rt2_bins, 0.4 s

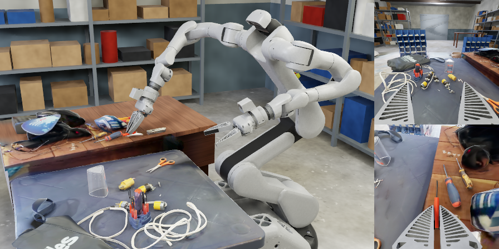R 574 -251 115, 56 15 -81, 25 -97 0, 10. L 349 247 232, 94 -3 -33, -3 -100 1, 119. Camera 989 1682 864, -33 -88 -34, -94 35 0

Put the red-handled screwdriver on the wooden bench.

0 130 121 122 129 128 126 243 128 128 128 128 128 128 2
